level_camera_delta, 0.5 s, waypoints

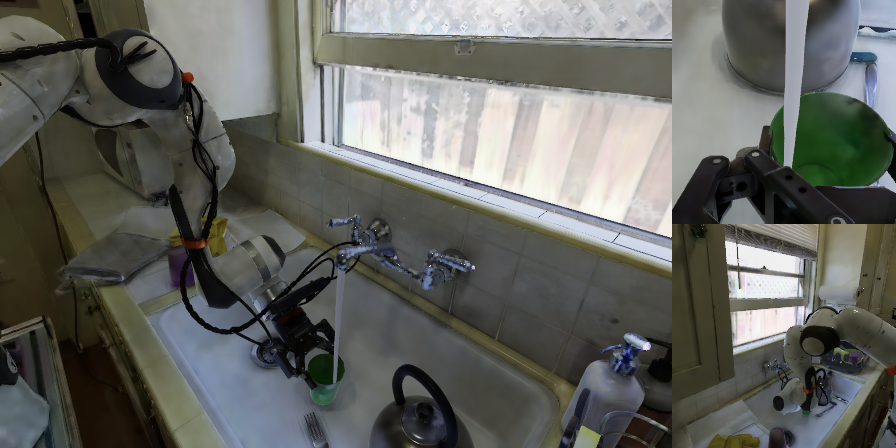R -11 626 510, 61 51 -60, -69 -3 -73, 76. Camera 547, 0 47 89, 100 -1 0

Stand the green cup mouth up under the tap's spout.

R517520512496490492460
